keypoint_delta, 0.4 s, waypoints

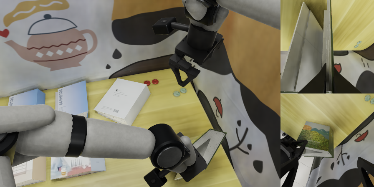R 124 426 408, -3 100 -1, 58 3 81, 89. L 121 624 290, 20 83 51, -61 -30 73, 4. Camera 791, 0 78 62, 100 0 0

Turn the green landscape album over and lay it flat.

L498501518506510482509499494
